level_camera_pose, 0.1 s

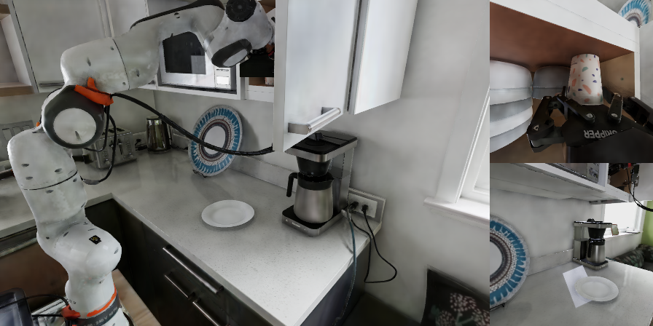R 104 23 999, 34 37 86, -93 0 37, 81. Camera 643, -1 36 93, 100 2 0
R526506500534537586407500537081

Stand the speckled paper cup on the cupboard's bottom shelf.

hold
